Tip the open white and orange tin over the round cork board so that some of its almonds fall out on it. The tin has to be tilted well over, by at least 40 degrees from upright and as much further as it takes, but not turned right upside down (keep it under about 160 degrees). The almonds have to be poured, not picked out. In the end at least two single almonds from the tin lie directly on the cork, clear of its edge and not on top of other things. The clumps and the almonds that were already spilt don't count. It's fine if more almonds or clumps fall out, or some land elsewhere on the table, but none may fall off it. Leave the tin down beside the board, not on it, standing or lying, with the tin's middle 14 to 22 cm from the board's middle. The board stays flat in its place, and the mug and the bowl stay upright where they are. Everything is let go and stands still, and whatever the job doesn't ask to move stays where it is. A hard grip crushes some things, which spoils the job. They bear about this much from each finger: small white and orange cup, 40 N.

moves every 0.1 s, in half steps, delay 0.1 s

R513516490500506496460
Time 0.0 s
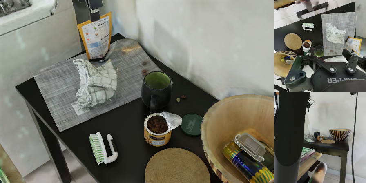C546 R476589402503600502459500591088e397512310

R525532478500514489460
R542552466499522483460
R552566453498528477460
R554570448498530475467
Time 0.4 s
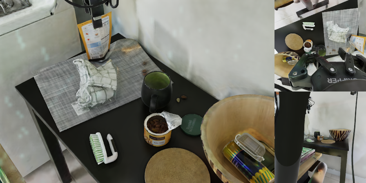C546 R481595400507600501465501594057e396512310

R551572447499530472476
R547572449499530472486
R547572449499530472495
R535552461499524478500
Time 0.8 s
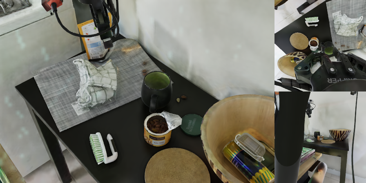C546 R488607394518598499479505598033e395512311

R535552461499524478500
R540556463498524477500
R547566458498526475500
R537556466498522481500
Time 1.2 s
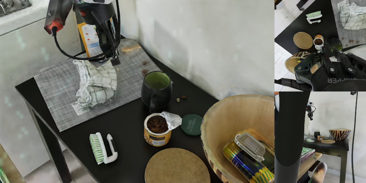C546 R493615388527596496491507599033e394512314

R536562469498522481500
R540566471499524478500
R545576469498528477500
R535562476499522483500
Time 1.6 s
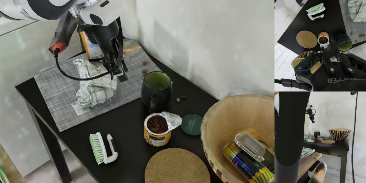C546 R498625383535593491503508600033e396512318

R535566476501522482500
R538568477500524480500
R541576473501526478500
R541586473501530478500
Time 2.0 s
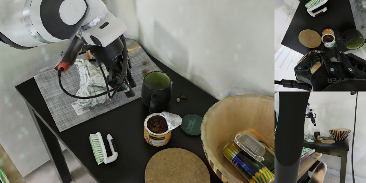C546 R503634379543589485516509598033e402512325

R540592478503532477500
R537584484505530481500
R537574495507528482500
R538562501506526484500
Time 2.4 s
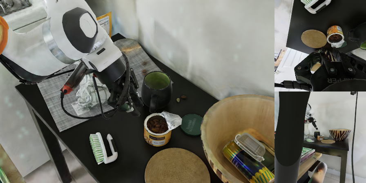C546 R507647373550584478530507595033e414512330

R536550502504522483500
R533542505502520486500
R528534505501516488500
R524522505500512491500
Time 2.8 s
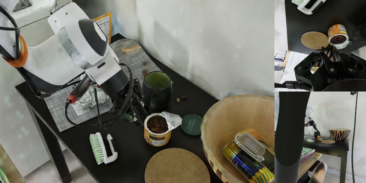C546 R510654372553580474540503592033e426513331

R521518504501510493500
R519516505500510491500
R519516503500510489500
R519518503500510489500
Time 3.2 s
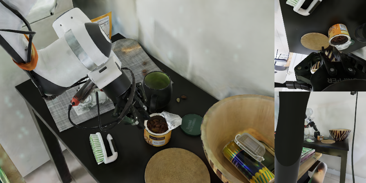C546 R511656372554579471544502590033e432515331

R517518504500510489500
R516514506500508491500
R514508507501504493500
R512502508
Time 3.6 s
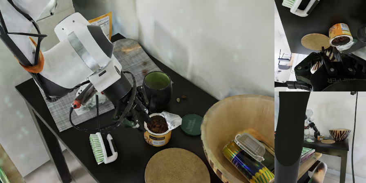C546 R512659372555578469548501588033e436516331

R511498506
R512496503
R512496503
R509498505
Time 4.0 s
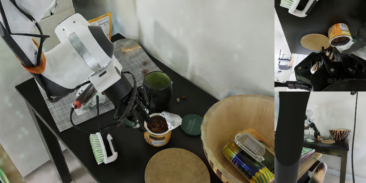C546 R513659372556577469548500588033e437516331

R506500504
hold
hold
hold
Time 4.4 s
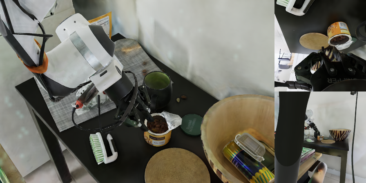C546 R513659372557576469548499588033e438517331

hold
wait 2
R504516500
R511534500498502501500
R517550499
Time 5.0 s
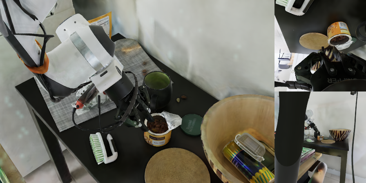C546 R514659372558576469548499588033e441518331

R519562498
R519562498
R518556496
R514544496
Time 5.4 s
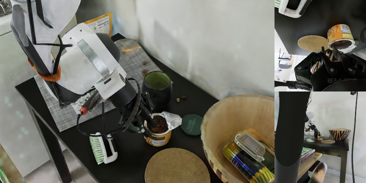C546 R516667372557576468549500587033e448521331

R512534497
R508522499
R506512499
R504506498
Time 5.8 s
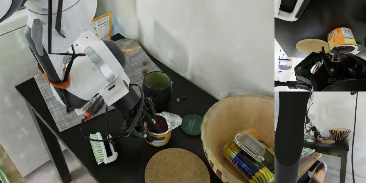C546 R518671372556576468549500587033e453524331

hold
R501502497501500502467
R500502496501500502467
R501502497501500502469
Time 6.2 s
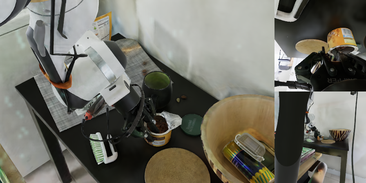C546 R518671371556576468549500587021e454524331

R499500498501498502479
R498500501501498502489
R498500501501498502495
R498500501501498502495
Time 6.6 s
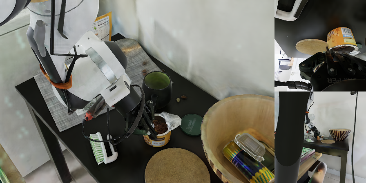C546 R518671371556576468549500587006e454524331

R498500501501498502495
hold
hold
hold
hold
